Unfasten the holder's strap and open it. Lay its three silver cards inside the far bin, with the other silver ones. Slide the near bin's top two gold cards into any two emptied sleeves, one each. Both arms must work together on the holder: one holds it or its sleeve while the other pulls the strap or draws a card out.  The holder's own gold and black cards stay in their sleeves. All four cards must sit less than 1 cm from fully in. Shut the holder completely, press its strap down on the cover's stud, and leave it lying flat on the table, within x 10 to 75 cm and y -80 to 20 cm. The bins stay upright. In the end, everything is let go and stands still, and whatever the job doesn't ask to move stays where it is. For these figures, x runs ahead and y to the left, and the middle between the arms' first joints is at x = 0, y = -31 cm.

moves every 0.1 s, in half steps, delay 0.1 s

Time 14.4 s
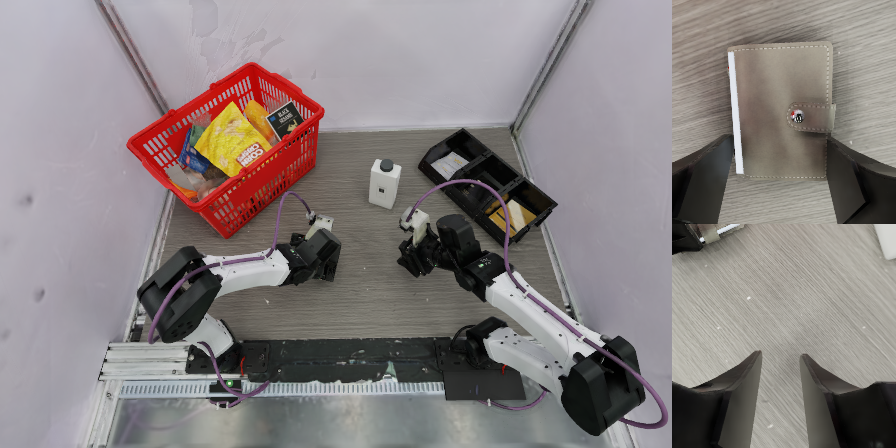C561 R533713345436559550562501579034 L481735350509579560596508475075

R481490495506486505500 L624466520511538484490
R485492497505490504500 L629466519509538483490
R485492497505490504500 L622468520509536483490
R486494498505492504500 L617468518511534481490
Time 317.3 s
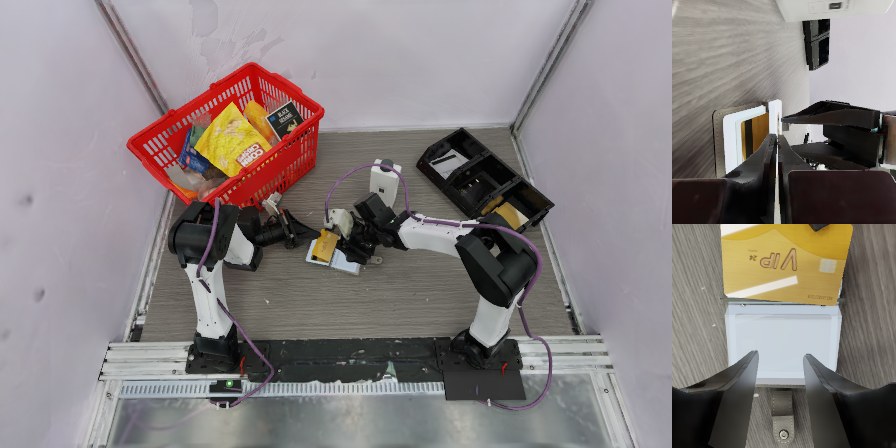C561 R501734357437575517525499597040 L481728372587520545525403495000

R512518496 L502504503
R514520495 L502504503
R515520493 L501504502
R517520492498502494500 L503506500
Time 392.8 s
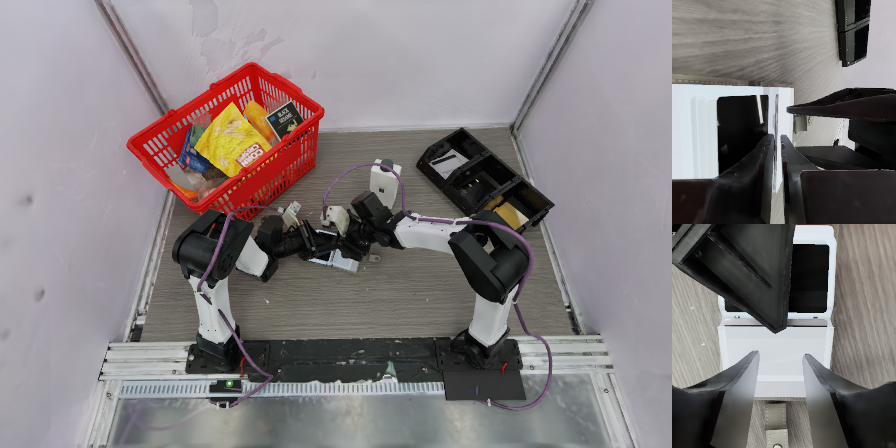C561 R498734360434573520526497597039 L493733364581534548543410492005

R515518486494500492500 L498496501503502500494
R513520487494500492500 L498494501
R516520488494502492500 L498494501
R516518488494502492500 L498494501
R516518488494502492500 L498494501
R516518488494502492500 L500494500
R517520489494502492500 L500494500
R517520489494502492500 L500494500
R516518488494502492500 L500494500
R516518488494502492500 L500494500
R516518488494502492500 L500494500
R516518488494502492500 L500494500
R516518488494502492500 L500494500502502499514
R516520488494502492500 L501494502502502499505
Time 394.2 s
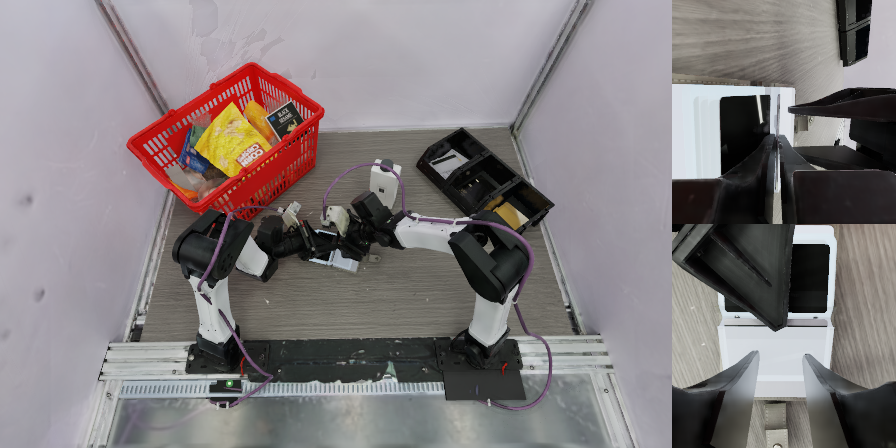C561 R498734360434573519526497597039 L493733364581534548543410492002

R517520489494502492500 L501496502
R517520489495502491500 L497502502
R517520489494502492500 L502498503
R517520489494502492500 L502498503
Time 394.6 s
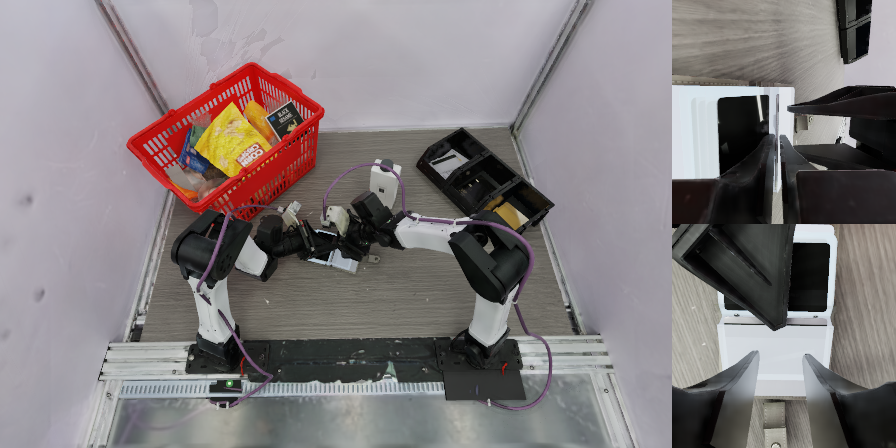C561 R498734360434573519525497597039 L492733364581534547544410490003

R517520489494502492500 L502498503
R516520488494502492500 L502498503
R516520488494502492500 L502498503
R516520488494502492500 L502498503
R517520489494502492500 L502498503
R517520489494502492500 L502498503
R516520488494502492500 L500496503
R516520488494502492500 L498496504
R516520488494502492500 L497494502
R517518489494502492500 L495494504
R516520488494502492500 L495494504
R516520488494502492500 L495494504
R516520488493502491500 L495494504502498499496
R517520489493504491500 L497494502
R517520489493504491500 L498494504
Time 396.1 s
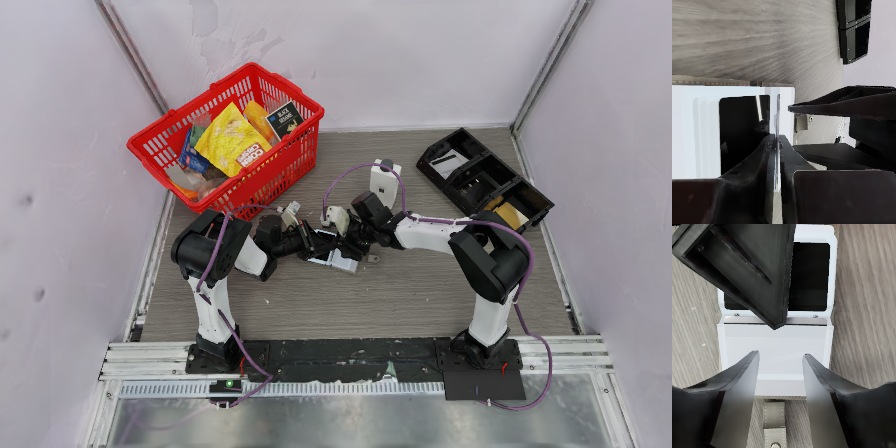C561 R497734360434572519525497597039 L492733364581534547543410491002

R517520489493504491500 L498494504
R517520489493504491500 L500494503
R517520489493504491500 L500494503
R517520489493504491500 L500494503
R519520488493504491500 L500494503
R517520489493504491500 L500494503
R517520489493502491500 L500494503
R517518489494502492500 L500494503
R517518489494502492500 L500496503
R516518488493502491500 L500496503
R516518488494502492500 L500496503
R516518488494502492500 L500496503
R516518488493502491500 L500496503
R516518488493502491500 L500496503
R516518488494502492500 L500496503
R517518489494502492500 L500496503
R516518488494502492500 L500496503
R516518488493502491500 L500496503
R516518488493502491500 L500496503
R516518488493502491500 L498496501
R516520488493502491500
R516518488493502491500
R520520487493502491500 L500498500500500500514
R522522486493504491500 L500498500500500500505
R525524483493502491500
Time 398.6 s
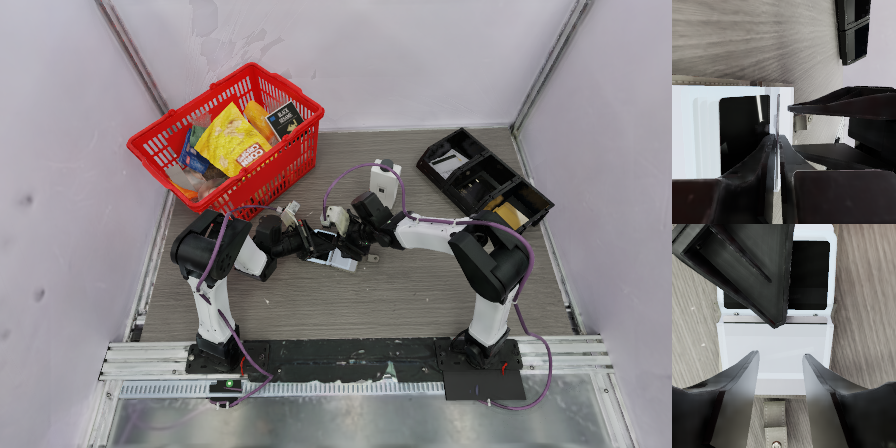C561 R497734360434572520525496597039 L492733365581534548543410491006

R527528479493502491500 L500508500
R527528479491502492500 L502506499
R526528478490502490500 L502506499
R524526479490502490500 L502506499
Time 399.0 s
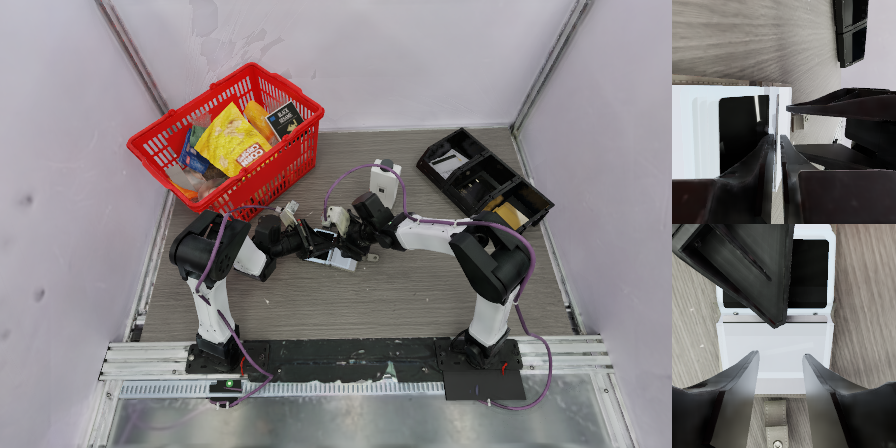C561 R497734360433571521525495597039 L491732365581534549542410492004

R525528480489502489500 L502506499
R527528479489502489500 L500504500
R527528479489502489500 L498504501
R525528480490502490500 L497504500
R525528480490502490500 L498504501501502502505
R525528480489502489500 L498504501500502500496
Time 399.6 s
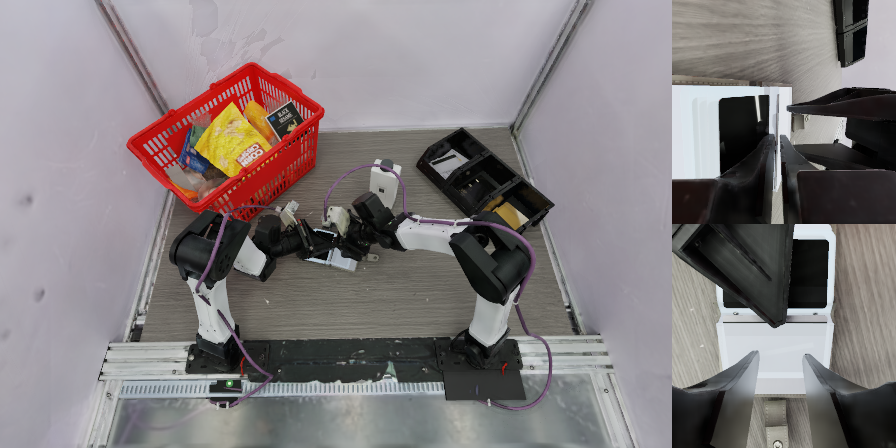C561 R497734360433571521525495597039 L491732365581534549543410491004

R527528479489502489500 L498504501500502500495
R527530479489504489500 L498504501
R525528480490504487500
R525528480490502487500
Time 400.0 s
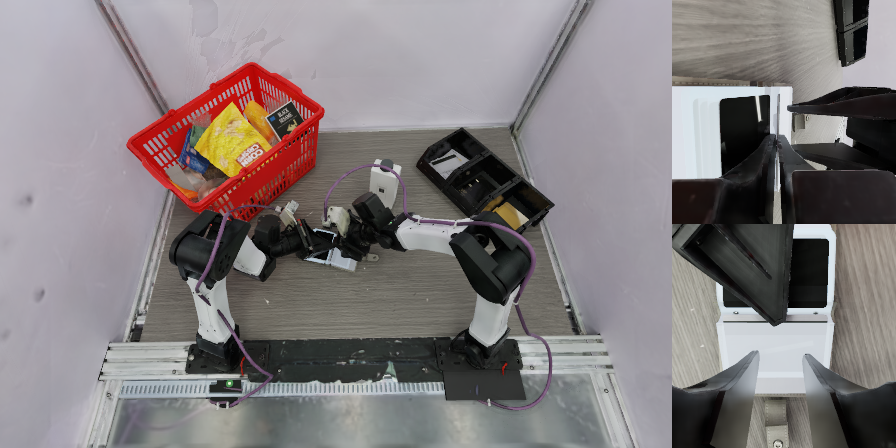C561 R497734360432571521525495597039 L491732365581533548543410490002

R527528479489502489500
R525528480489502489500
R525528480489502489500
R525528480489502489500
R525528480489502489500
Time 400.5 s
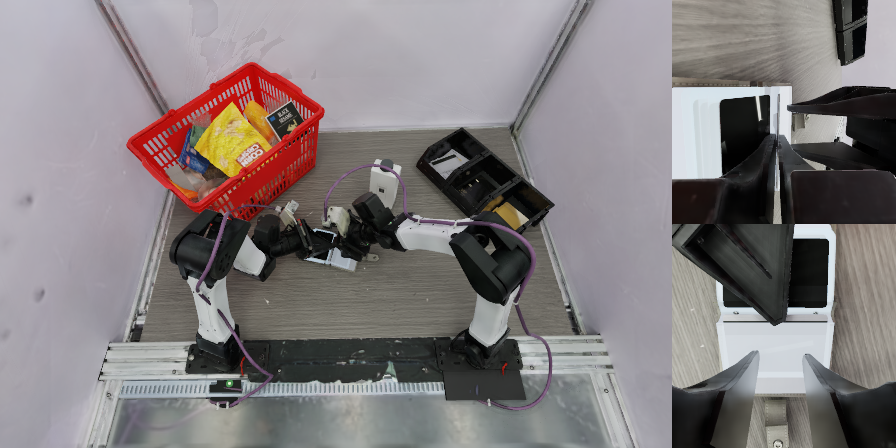C561 R497734360432571521525495597039 L491732365581533548542410490001

R525528480489502489500
R525528480490502487500
R525528480490504487500
R525528480490504487500
R525528480489502489500 L496500501
R525528480489502489500 L490498503
R525528480489502489500 L485498504
R525528480489502489500 L481496505
R525528480489502489500 L478496507
R525528480489502489500 L476494506
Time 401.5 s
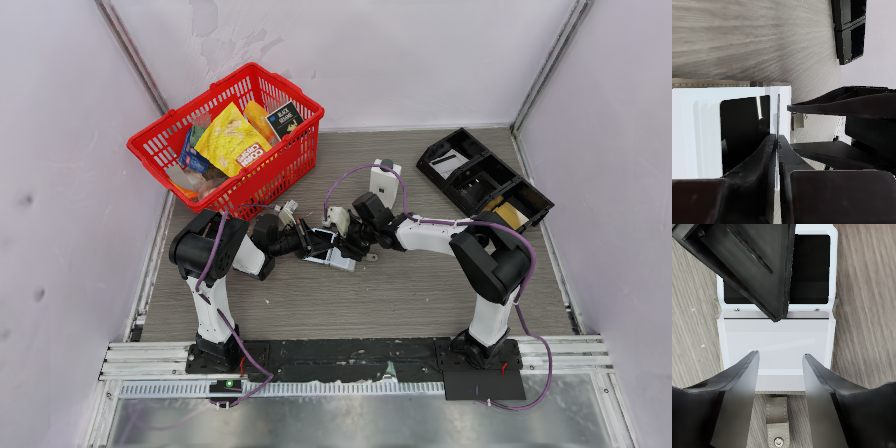C561 R497734360432571521525495597039 L490732365582533547542410490001

R524526482491504489500 L481496505
R522526483491504489500 L486498501
R523524484491502489500 L488498501
R522524483490502490500 L488498501
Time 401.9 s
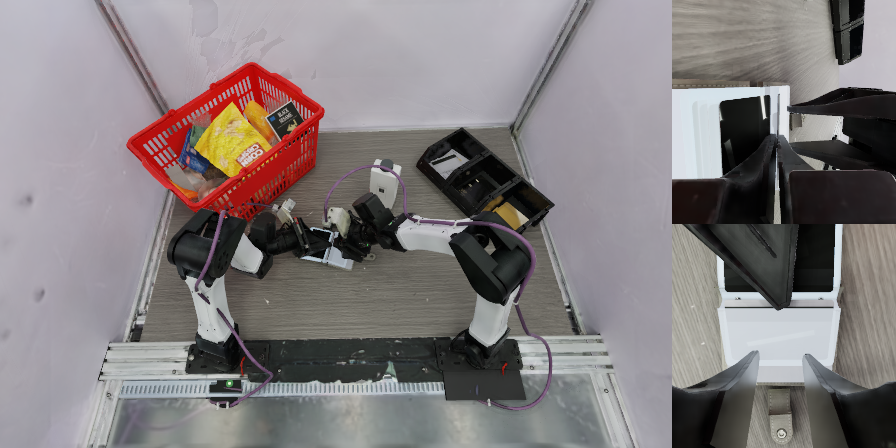C561 R498735360433571520525496597039 L489732366582532547541409490001

R522524483490502490500 L490498500
R522524483490502490500 L490498500
R522524483490502490500 L490498500
R522524483491502489500 L492498499
R521522484493502491500 L496500498
R515516491494502492500 L501504494
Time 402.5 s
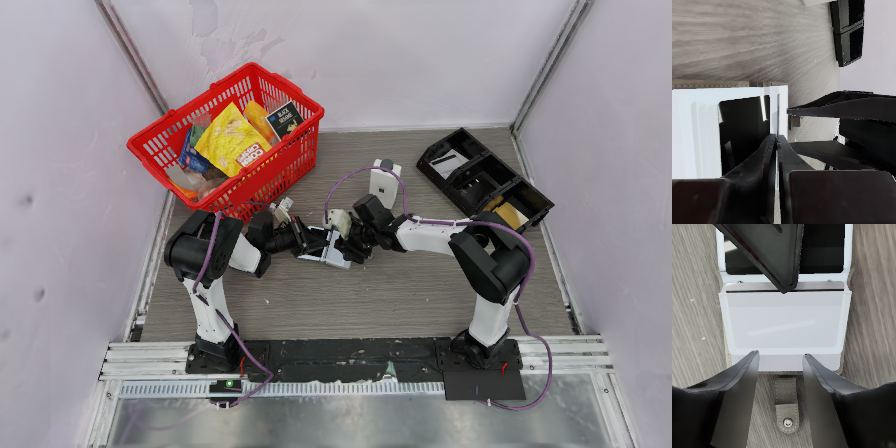C561 R499736359434573519525497597039 L487731366582532548542410490001

R514514489494502495500 L502504493
R513514490494502495500 L501504494
R514514489494502495500 L501504494
R514514492495502494500 L501504494
R514514492495502494500 L501504494
R515514491495502494500 L501504494
R514514492495502494500 L502504496
R513514490492502493500 L502504496
R513514490494502495500 L502504496
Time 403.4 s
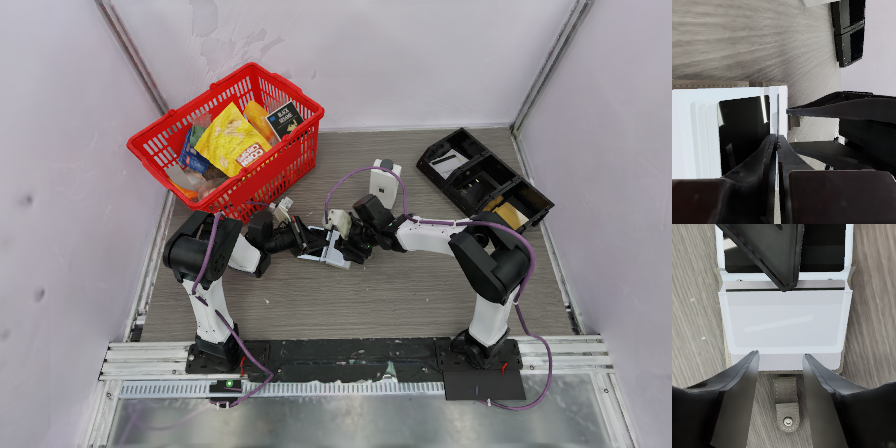C561 R499736359434573519525497597039 L487731366581533548542410490001

R513514490494502495500 L502504496
R514514492495502494500 L502504496
R514514492495502494500 L502504496
R514514492495502494500 L502504496
R514514492495502494500 L502504496
R514514492494502495500 L500504497
R513512490494502495500
R513514490494502495500
R514514492495504494500 L494502499
R514514492495502494500 L490500500
R514514492495502494500 L487500500
R513514490494502495500 L483500501
R513514490494502495500 L478498502
R513514490494502495500 L477498503
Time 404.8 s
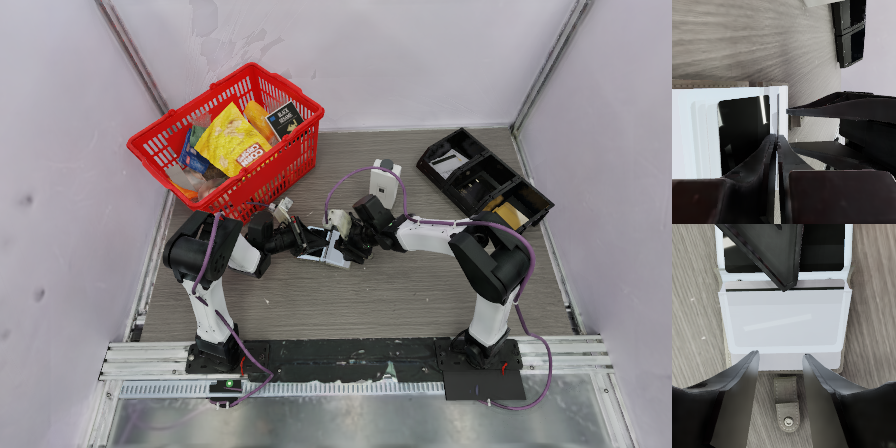C561 R499736359434573519525497597039 L487731366581533549542410490001

R514514492495502494500 L472496504
R514512492495502494500 L471496505
R514512492495502494500 L475496504
R512512493495502494500 L483496501
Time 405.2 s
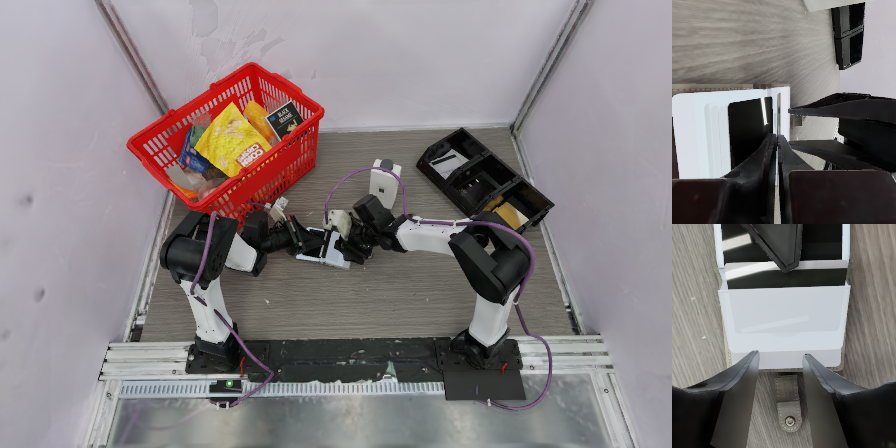C561 R499736358435573519525497597039 L484731367581533549542410492000

R512512493495502494500 L490496500
R512510493495502494500 L494496499
R511510494496502495500 L494496499
R511510494496502495500 L496498498
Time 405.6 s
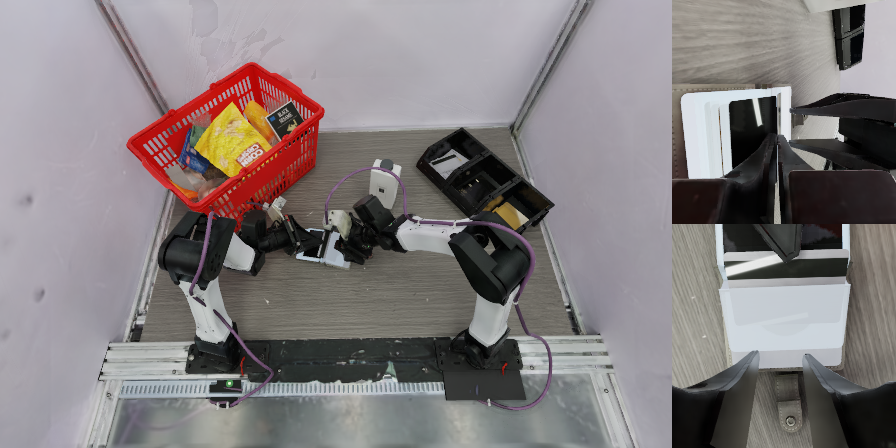C561 R499736358435573519525497597039 L483731367581533549542410492000

R509510495496502495500 L496498498
R511510494496502495500 L496498498
R511510494496502495500
R511510494496502495500
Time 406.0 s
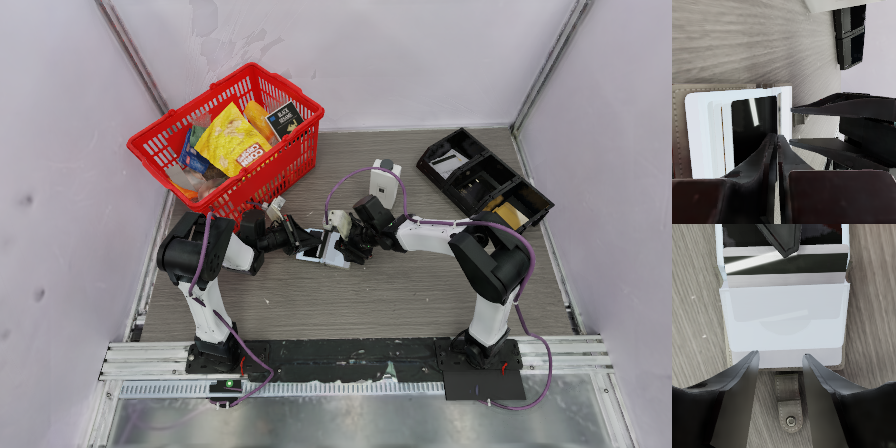C561 R499736358435573519525497597039 L482731367580533549543410492000

R511510494496502495500
R511510494496502495500 L503498500
R511510494496502495500 L503496500
R511510494496502495500 L503496500
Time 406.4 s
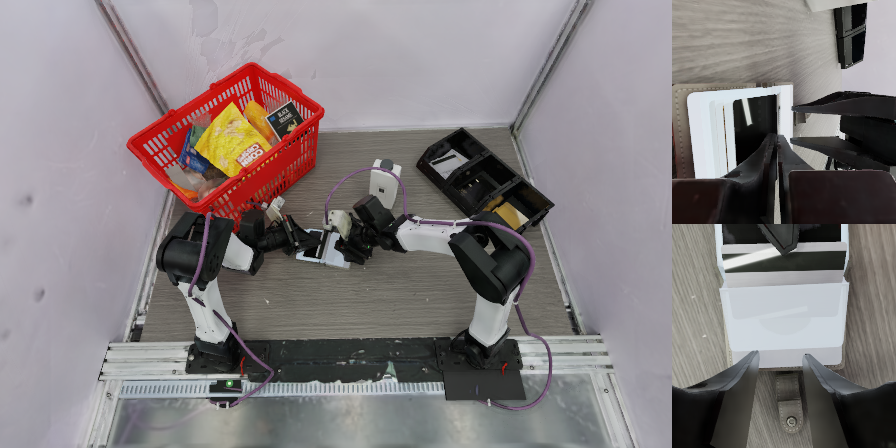C561 R499736358435573519525497597039 L482731367581534549543410491000

R511510494496502495500 L504496502
R511510494496502495500 L504496502
R511510494496502495500 L504496502
R511510494496502495500 L504496502
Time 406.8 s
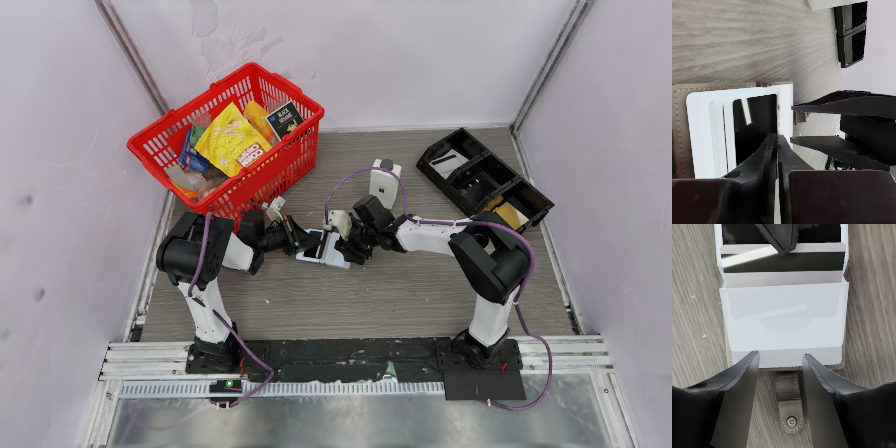C561 R499737358435573519525497597039 L482731367581534548543410491000

R511510494496502495500 L502496503
R511510494496502495500 L502496503
R511510494496502495500 L502496503
R511510494496502495500
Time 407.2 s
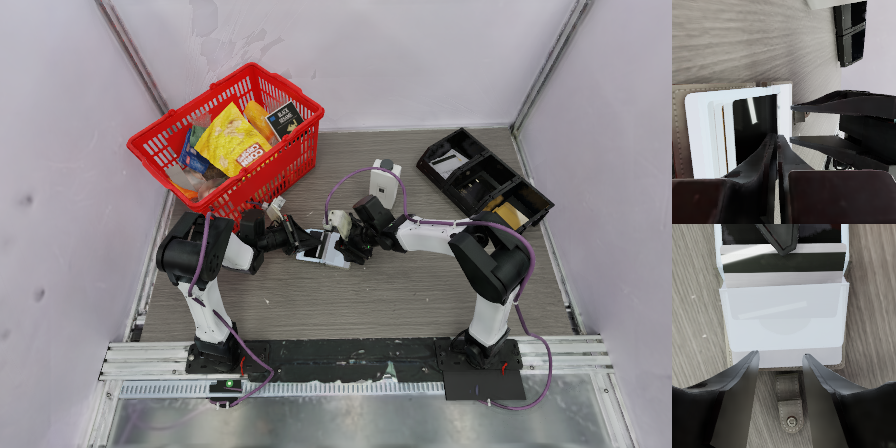C561 R499737358435573519525497597039 L482731367581534548542410491000

R511510494496502495500
R511510494496502495500
R511510494496502495500 L495496504
R511510494496502495500 L489496506
R511510494496502495500 L486494505
R511510494496502495500 L482492506
R511510494496502495500 L478492507
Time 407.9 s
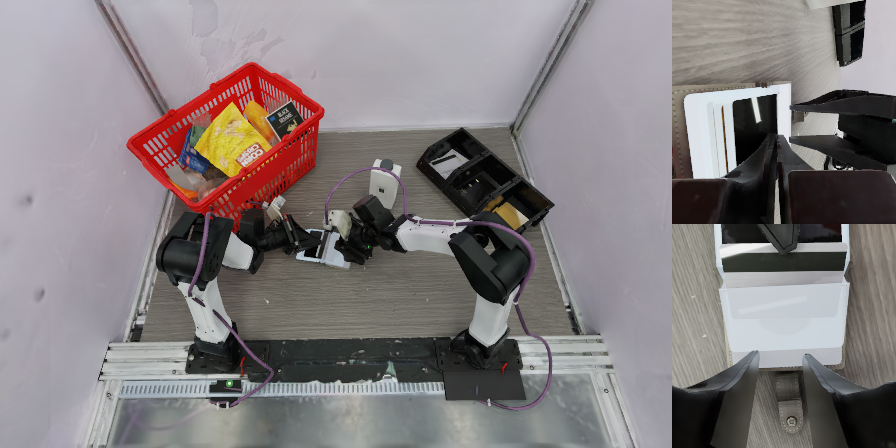C561 R499737358435573519525497597039 L482730367582533547542410491000

R511510494496502495500 L478494507
R511510494496502495500 L476496506
R511510494496502495500 L478498504
R511510494496502495500 L477498503
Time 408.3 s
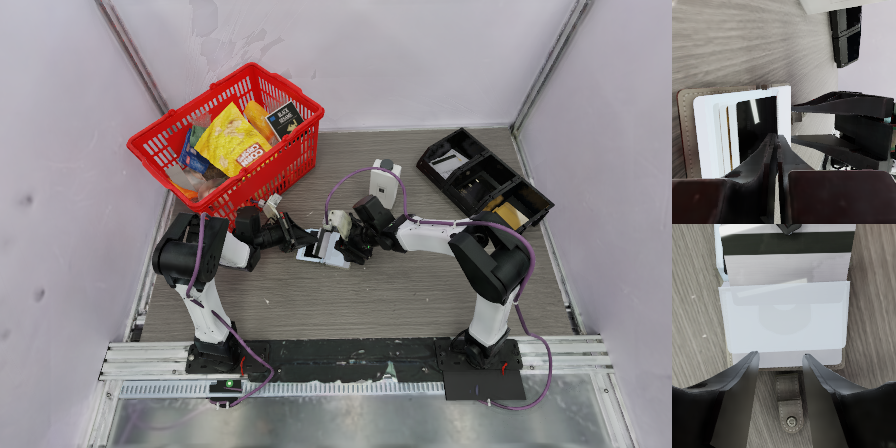C561 R499737358435573519525497597039 L479729368582533548541409491000

R511510494496502495500 L477498503
R511510494496502495500 L477498503
R511510494496502495500 L480500503
R511510494496502495500 L484502502
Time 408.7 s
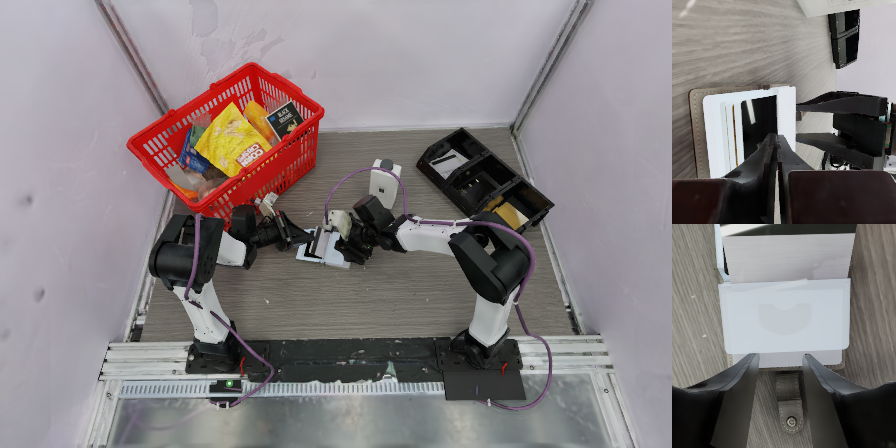C561 R499737358435573519525497597039 L477728369582532548541409491000

R511510494496502495500 L487504500
R511510494496502495500 L492504499
R511510494496502495500 L492504499
R511510494496502495500 L492504499
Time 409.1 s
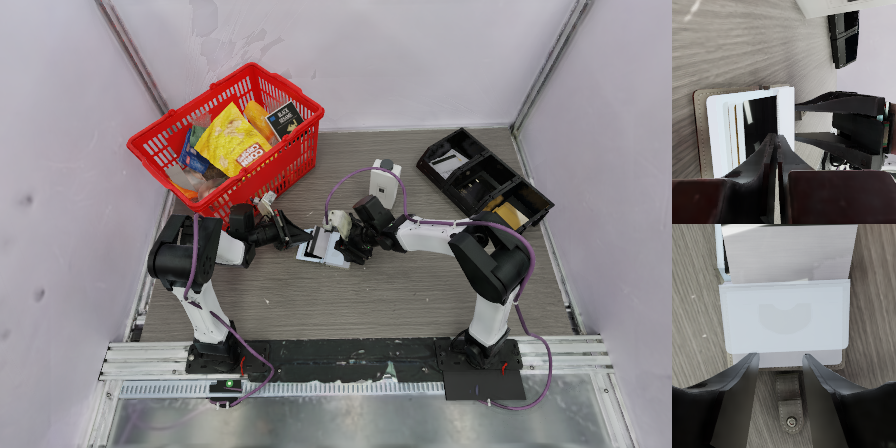C561 R499737358435573519525497597039 L476728369582532548541409491000

R511510494496502495500 L492504499
R511510494496502495500 L493504498
R511510494496502495500 L496506498
R511508494496502495500 L498506497
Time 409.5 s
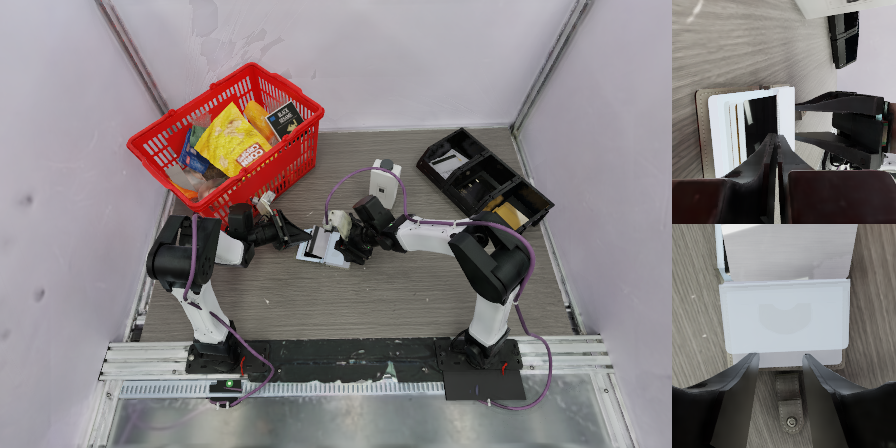C561 R499737358435574519525497597039 L476727369582532548542410490000

R511510494496502495500 L498506497
R511508494496502495500 L499506498
R511508494496502495500 L499506498
R511508494496502495500 L499506498
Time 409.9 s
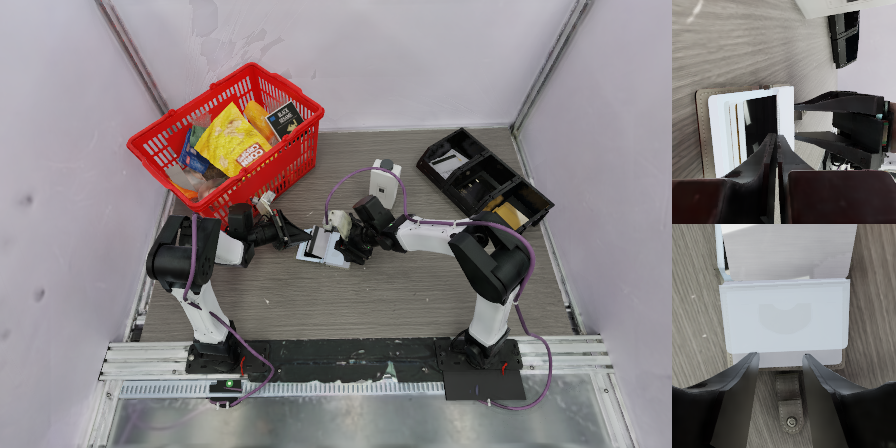C561 R499737358435574519525497597039 L476727369582532548542410490000

R509508495496502495500 L499506498
R511508494496502495500 L499506498
R509508495496502495500 L499506498
R509508495496502495500 L499506498
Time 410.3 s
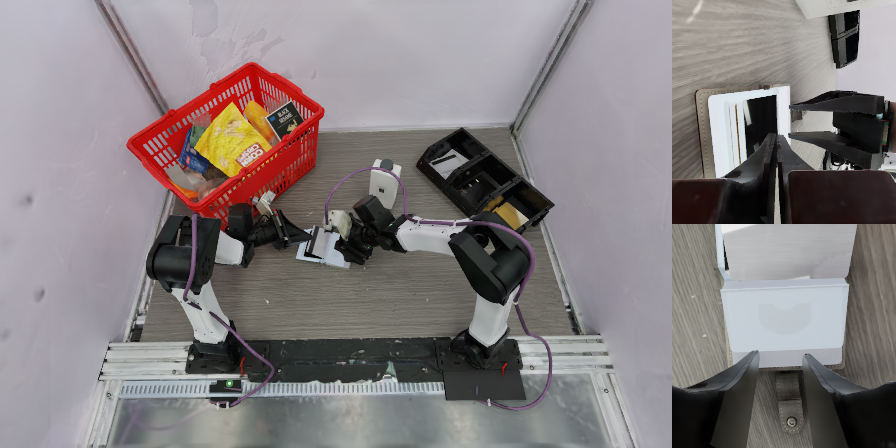C561 R499737358435574519525497597039 L476727369582532548542410490000

R509508495496502495500 L499506498
R509508495496502495500 L499506498
R509508495496502495500 L499506498
R509508495496502495500 L499506498
R509508495496502495500 L499504498
R509508495496502495500 L499504498
R509508495496502495500 L499504498
R509508495496502495500 L499504498
R509508495 L499504498
R509508495 L499504498
R512484496 L497488500
R516460498 L497472500
R516446498506498498500 L508454497497500492500
R514432502518492501500 L520436497498500481500
R504422512537484509500 L533432497493500465500
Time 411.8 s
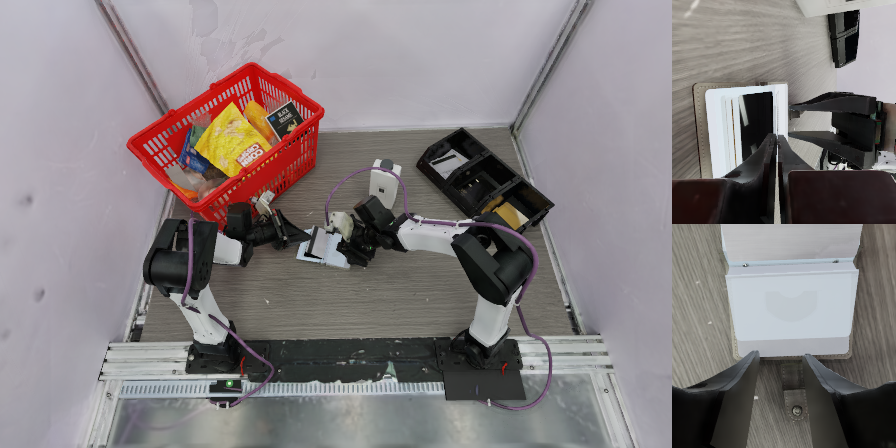C561 R503736355439578516524499597039 L475724369581532548541409492000

R495414519552478515500 L544432491488502451500
R484406525563474519500 L546430487488504441500
R471400535571472523500 L546430485487506437500
R462392542575470528500 L533440487493506452500
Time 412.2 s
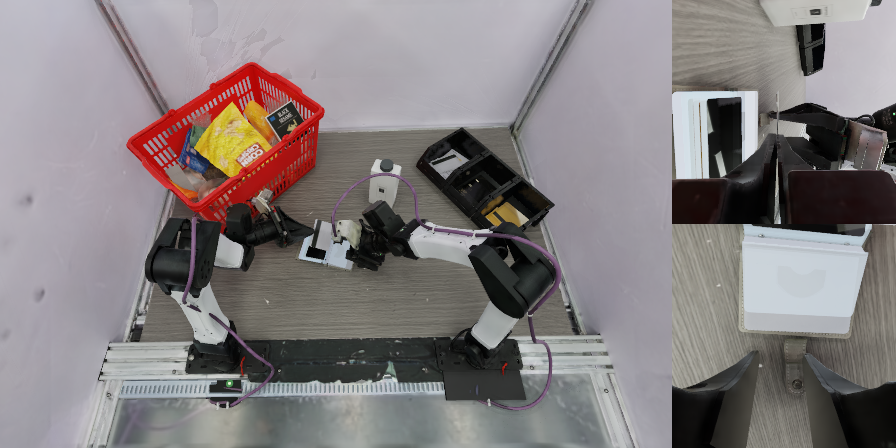C561 R509734352440577520515486598039 L479719369585519549521402501000

R453386544577468531500 L523444490502506466500
R450382546580466534500 L515450493507508479500
R447382546581466533500 L514466492507508487500
R446384544583466535500 L513480490504508492500
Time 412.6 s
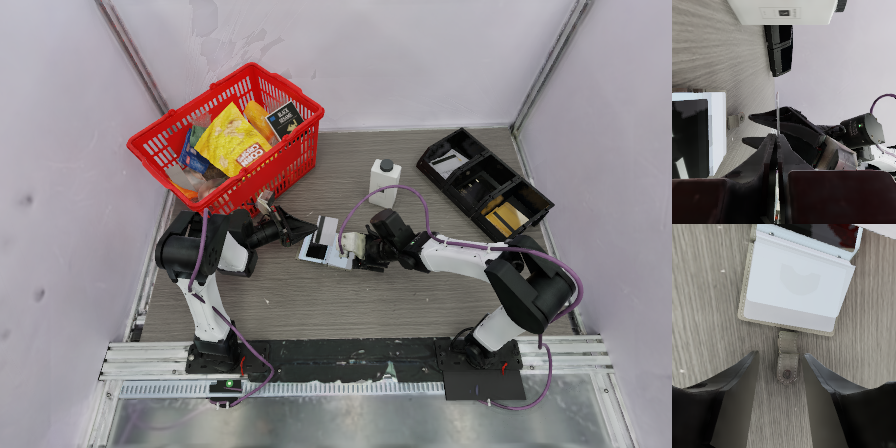C561 R510732352435571527503467594039 L480714369586509550510400502000

R445384543583466535500 L513486490504506495500
R445384540583466535500 L511492491502506496500
R444380538584466536500 L508496494
R443374537583464539495
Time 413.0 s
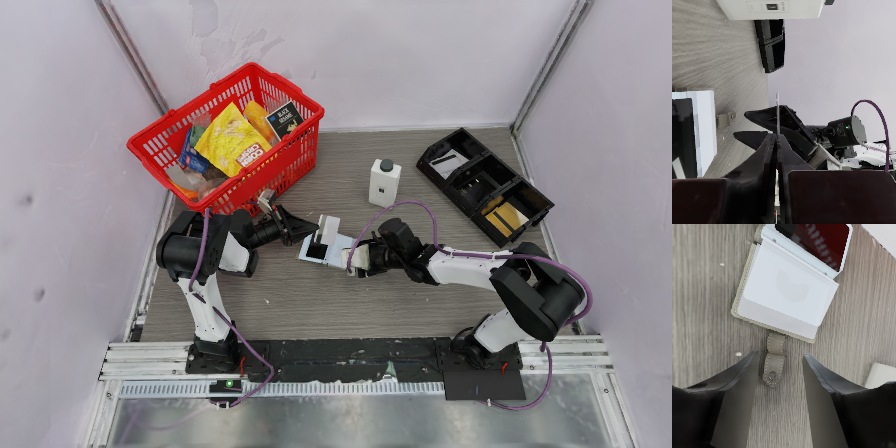C561 R510731354428561533489443582039 L482711368588506547507400500000

R440372534583462539495
R439370529583462539495
R441372528583460539500
R444378523581460539500
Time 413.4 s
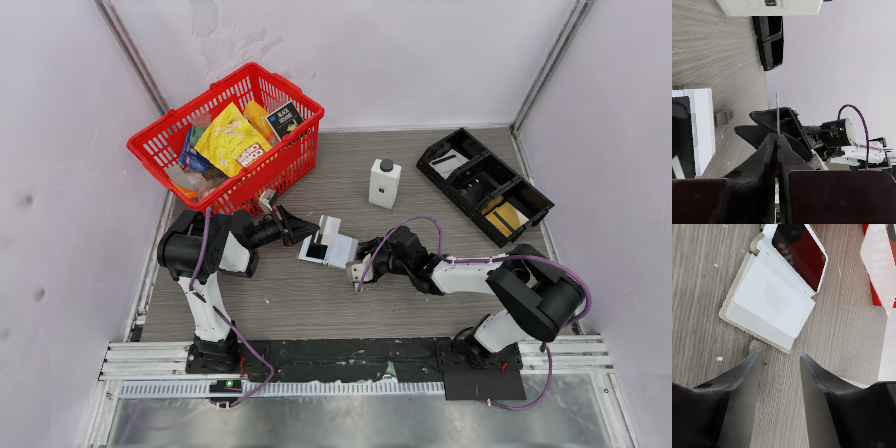C561 R508729355421550534482426565034 L482711368588505547506400500000

R449386522579462537500
R453384521582462538500
R455380520582462538500
R455376517585462538494
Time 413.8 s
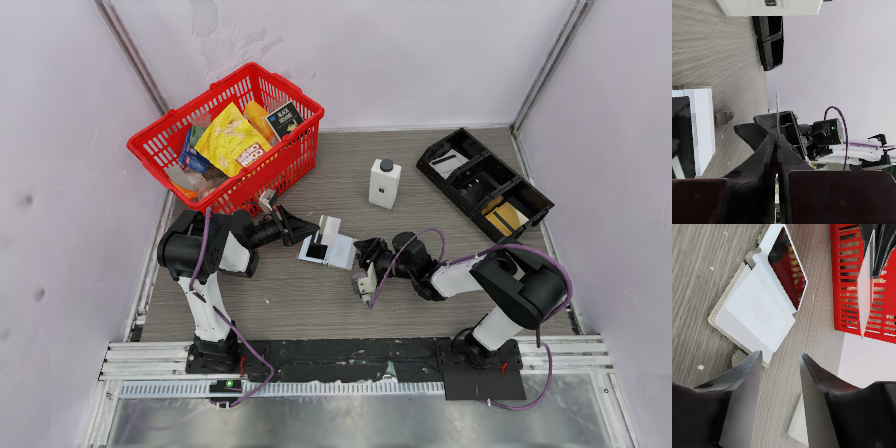C561 R506728356412538530476412541034 L482711368588505547506400500000

R458374515585462538494
R463378511571470536500
R469384509556478533500
R473388508543484530500
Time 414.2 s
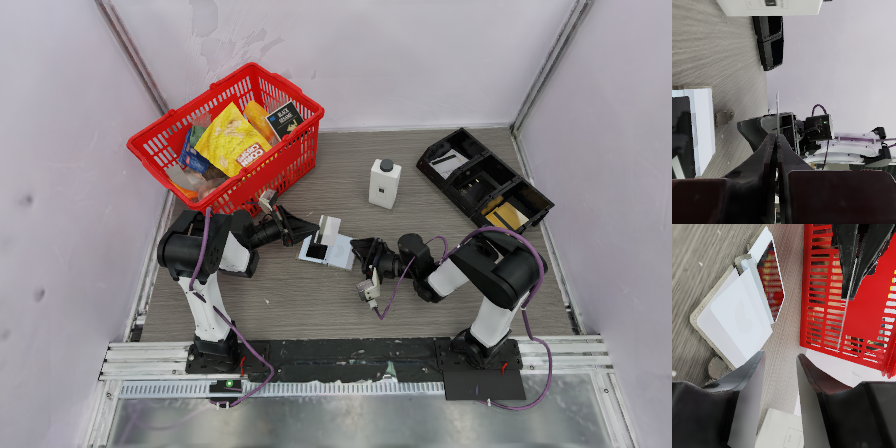C561 R504726357408528526477405520028 L482711368588505547506400500000

R476398508536488527500
R480408510531490524500
R483412511528492524500
R484420512524494522500
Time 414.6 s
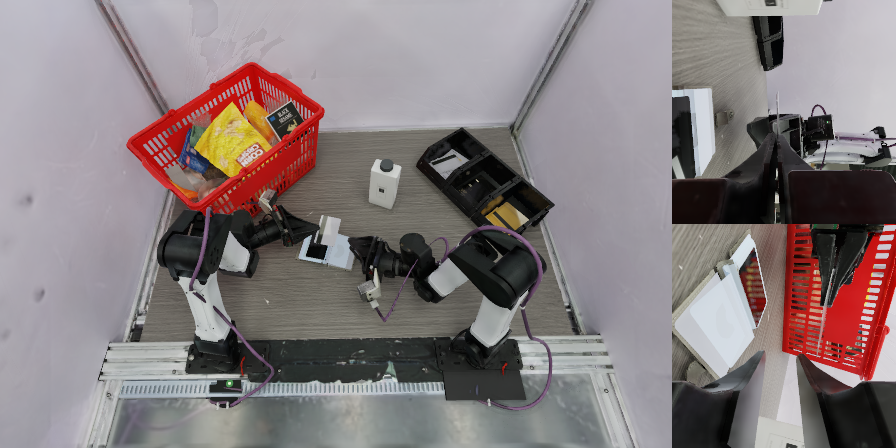C561 R502722357405522523480403512028 L482711368588506547506400500000

R486428511522496518500
R486438511518498517500
R490454510514500512500
R495476506508502507500
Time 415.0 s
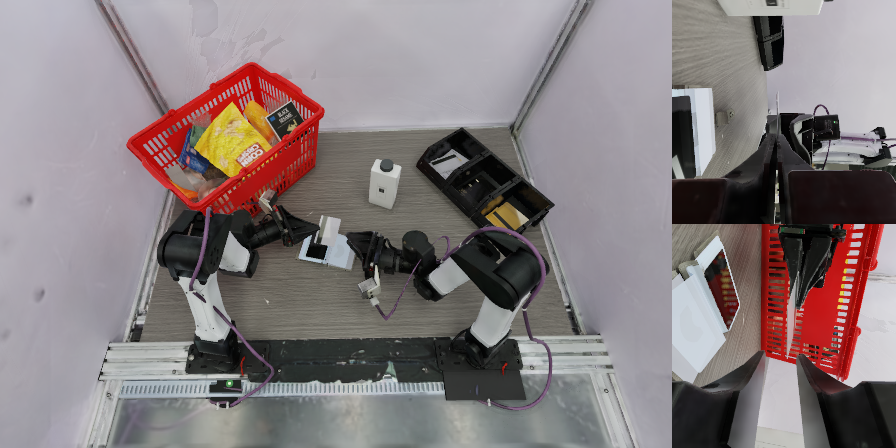C561 R500714358403512523488401503028 L482712368588506547506400501000

R500494503
R501504502
R501506502
R501508502
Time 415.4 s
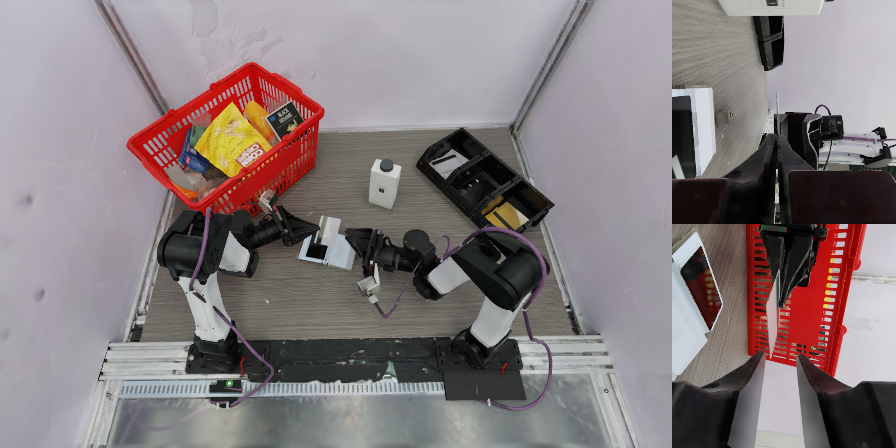C561 R500712359403511523489401501028 L482712368588506547506400500000

R503508500
R503508500
R502506499
R502506499
R502506499
R503506500
R502506499
R502506499
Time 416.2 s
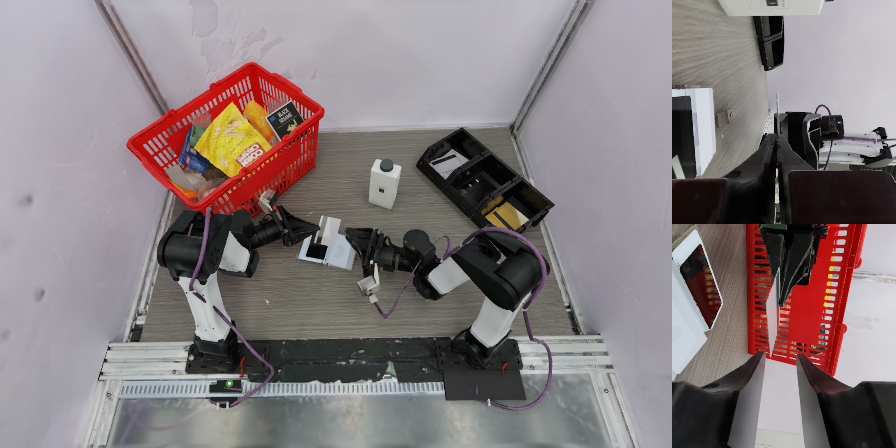C561 R500712359403511524489401501028 L482712368588506547506400500000

R500506497
R502506499
R500506497
R502506499
R500506497
R502506499
R500504497
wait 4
R487508503
R475512507
R466516508
R467510510
R470496513505500504500
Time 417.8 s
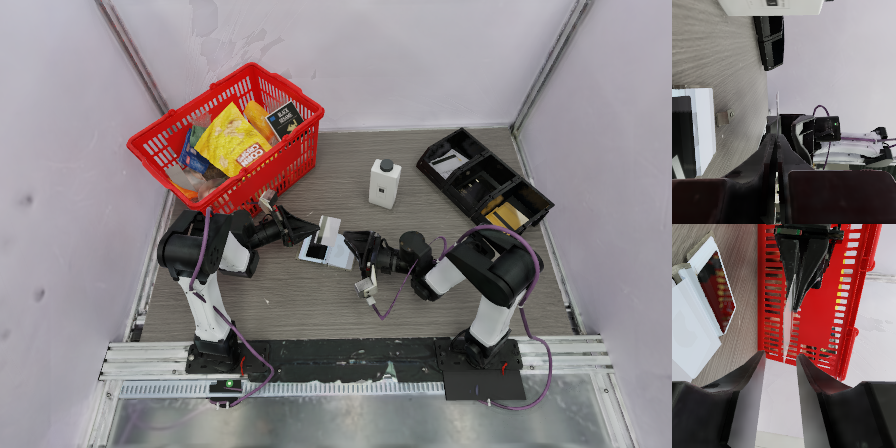C561 R498717358404515523486401505028 L482712368588506547506400500000

R472488516506500505500
R471488515508500507500
R470492513506500505500
R471494512505500506500
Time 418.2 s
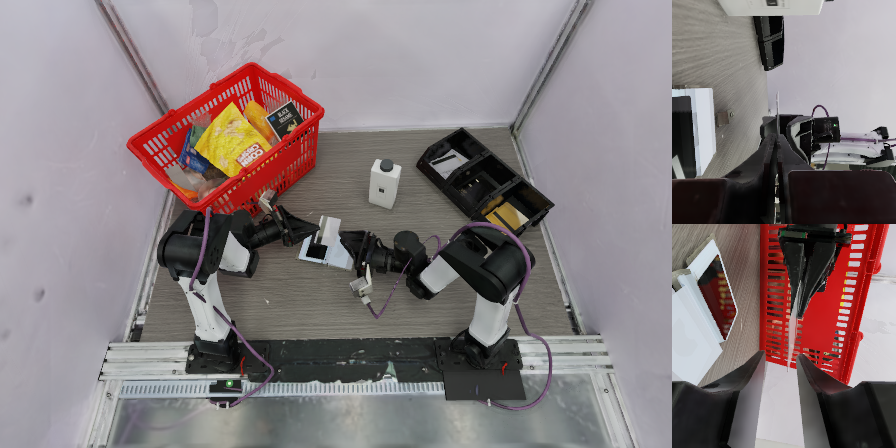C561 R496718359404515524486401505028 L482712368588506547506400500000

R470490513506500505500
R473488514508500507500
R479486512508500507500
R483486508506498505500
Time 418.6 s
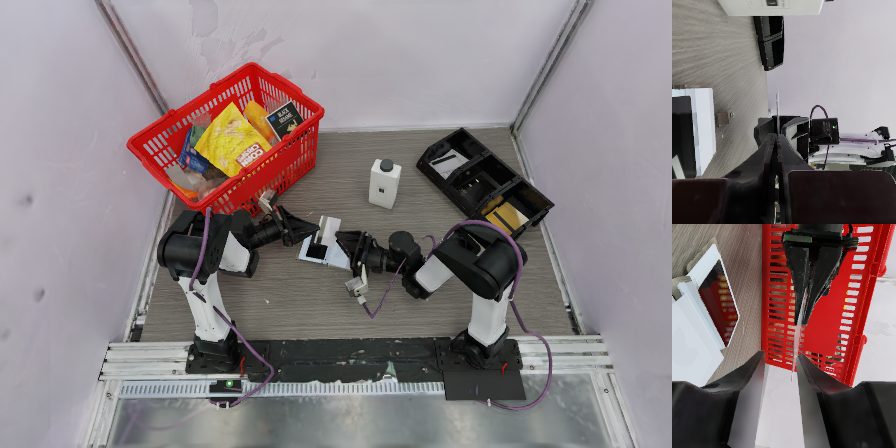C561 R493719360404515524486401505028 L482712368588506547506400500000

R486484508505498506472
R486484508506498508472
R486486508505498506482
R491500505 L500496497
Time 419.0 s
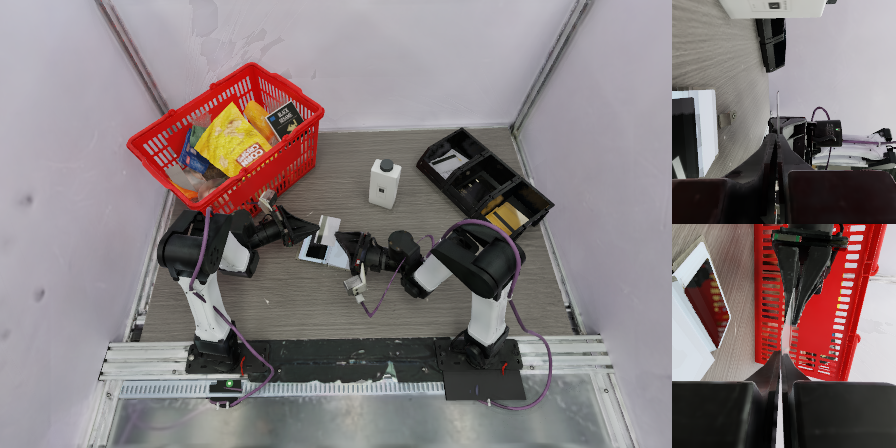C561 R493717361404512525488401503001 L482712368588507548507400500000

R491500502 L500496497
R493500501 L504496495
R494500499 L505496494
R496500498 L505496494
